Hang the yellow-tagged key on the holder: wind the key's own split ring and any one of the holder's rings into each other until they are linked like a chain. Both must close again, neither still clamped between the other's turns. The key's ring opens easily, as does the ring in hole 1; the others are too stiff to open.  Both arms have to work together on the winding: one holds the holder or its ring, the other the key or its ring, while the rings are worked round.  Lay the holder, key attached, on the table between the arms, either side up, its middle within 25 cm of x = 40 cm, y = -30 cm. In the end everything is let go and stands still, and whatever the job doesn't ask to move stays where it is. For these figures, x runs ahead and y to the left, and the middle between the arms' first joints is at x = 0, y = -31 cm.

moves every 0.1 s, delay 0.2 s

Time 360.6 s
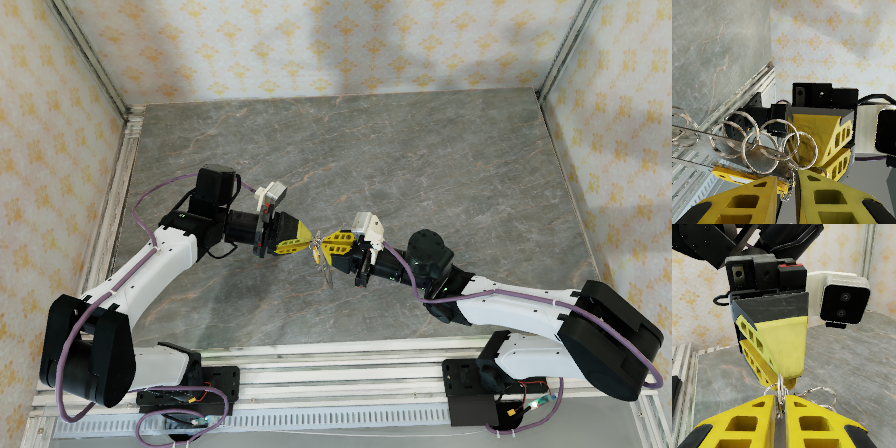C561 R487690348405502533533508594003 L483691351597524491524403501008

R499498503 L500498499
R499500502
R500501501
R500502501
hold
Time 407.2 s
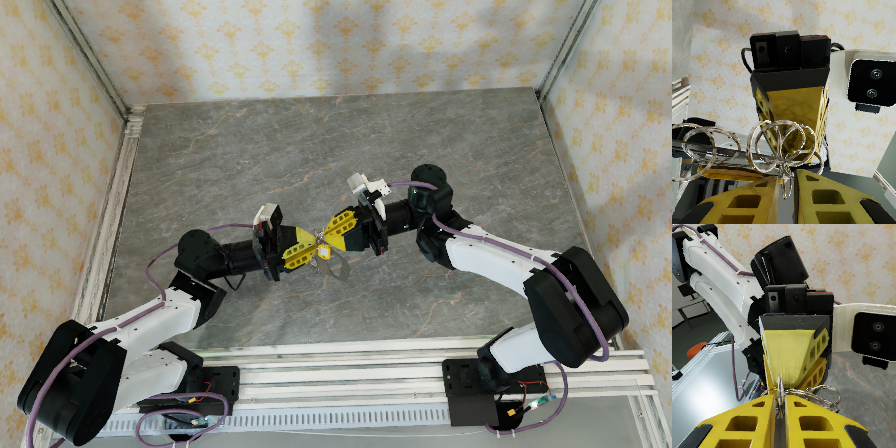C561 R489681347404501473475535590003 L486683345598490515486404526007

R499501498 L500500499500500500495
R499501498 L500501499500500500495
R499501498 L500502499
R499501498 L500502499
R499501498 L500502499
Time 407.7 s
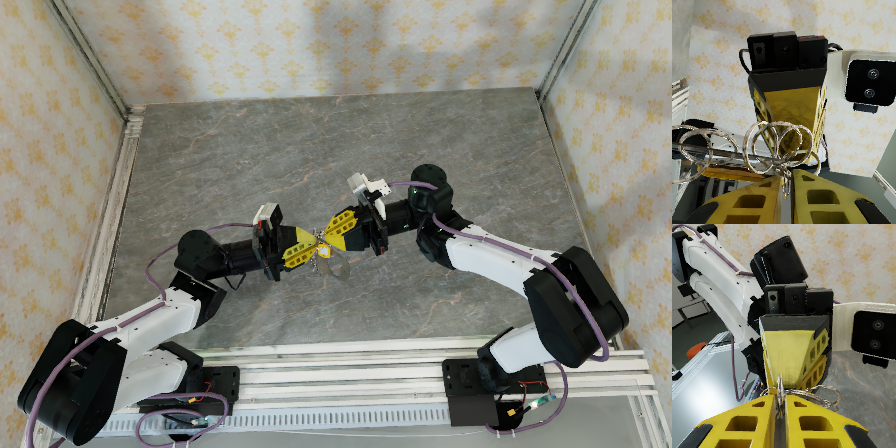C561 R489681347404501473475535590003 L486682345598490516486404525003

L500502499499501500508
L500502499
L500502499
L500502499
L500502499
R499501498 L500502499
R499501498 L500502499
R499501498 L500502498
R499501498 L500502498
R499501498 L500502499
R499501498 L500502498
R499501498 L500502498
R499501498 L500502499
R499501498 L500502499
R499501498 L500502498
R499501498 L500502498
L500502499
R499501498 L500502499
R499501498 L500502498
R499501498 L500502498
R499501498 L500502499
R499500498 L500502499
R499501498 L500502498
R499501498 L500502498
R499501498 L500502499
R499501498 L500502499
R499501498 L500502499
R499501498 L500502498
R499501498 L500502498
R499501498 L500502499
R499500498 L500502499
R499501500500502500498 L500510501494499505500
R498501502499504500498 L500517503490498509500
R498501503499504500498 L500519503489498509500
R498501503499506500498 L499519503489497510500
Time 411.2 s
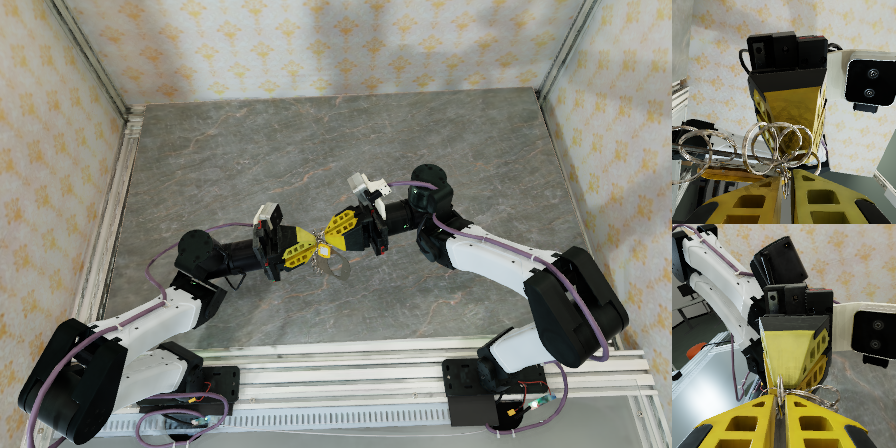C561 R489681347404501473475535591003 L486682346598491516487404526004

R498502502498507500498 L499519503488497511500
R498501502498508500498 L499518503488496512500
R499500502498508500498 L499517501488496512500
R498500501498508500498 L498516501489496512500
R498501501498508500498 L497517501490497512500
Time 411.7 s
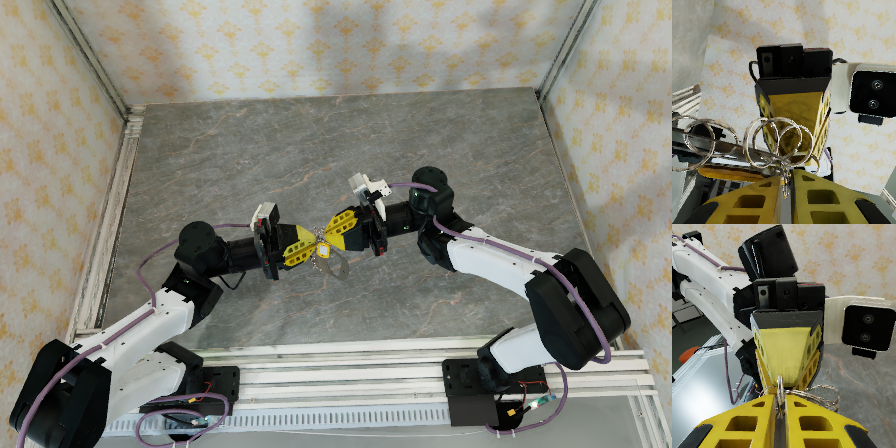C561 R489682348402501478480535591003 L486683347598499520493405530004

R498501501497508500498 L497517501490497512500
R499501501497508500498 L497517500490497512500
R499500500497507500498 L497515500491496512500
R499500499497507501498 L497514500492496512500
R499500498497506501498 L497514499493496512500
